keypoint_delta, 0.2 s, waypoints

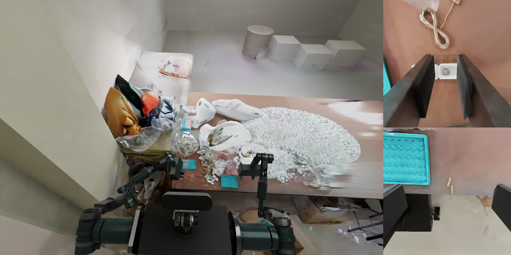R 430 1155 529, 2 100 -2, 100 -2 0, 80. L -43 1248 585, 33 94 -6, -18 0 -98, 20. Camera 1278, 2 75 66, 100 -3 0

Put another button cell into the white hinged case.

L500500500499500496501500504
